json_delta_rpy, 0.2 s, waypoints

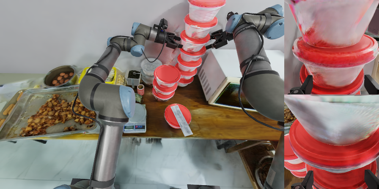R 790 -365 371, 14 81 -57, 98 -18 -1, 88. L 801 -220 373, -3 -97 -25, -100 3 0, 88. Camera 80 -4 767, 60 4 -80, 4 -100 -2

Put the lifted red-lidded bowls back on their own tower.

{"right": {"position": {"x": 1.6, "y": 7.4, "z": -0.2}, "rotation": {"roll": -0.1, "pitch": -0.4, "yaw": 0.6}}, "left": {"position": {"x": 0.6, "y": -5.8, "z": -2.1}, "rotation": {"roll": 0.1, "pitch": 0.0, "yaw": 0.0}}}
